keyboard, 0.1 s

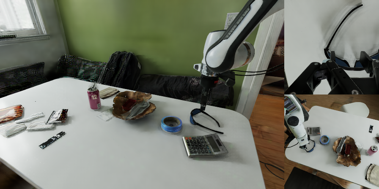R 299 376 632, 0 100 2, -48 2 -88, 50. Camera 453, -1 44 90, 100 2 0

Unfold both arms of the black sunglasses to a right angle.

> d2 f2 w4 q1
